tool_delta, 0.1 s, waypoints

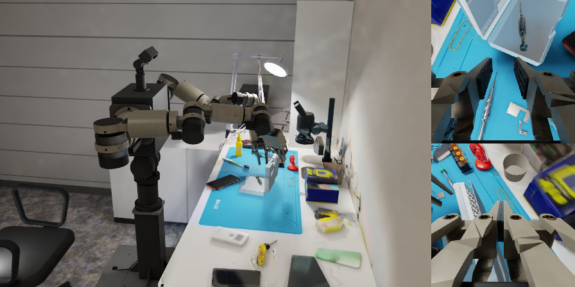R 288 664 1636, 39 81 44, 75 0 -66, 0. L 220 737 1773, 13 80 -59, -99 8 -11, 28. Camera 800, 0 34 94, 100 0 0

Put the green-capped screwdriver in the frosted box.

R500500500500500500500 L442465462492495495501
